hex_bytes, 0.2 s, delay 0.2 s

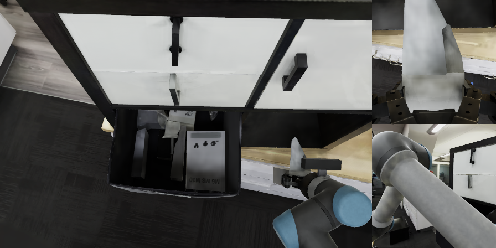R 347 870 141, 1 93 36, 100 0 -3, 58. Camera 1051, 1 94 34, 100 -1 0

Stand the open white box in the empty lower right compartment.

8027FE7FC800800800C9C
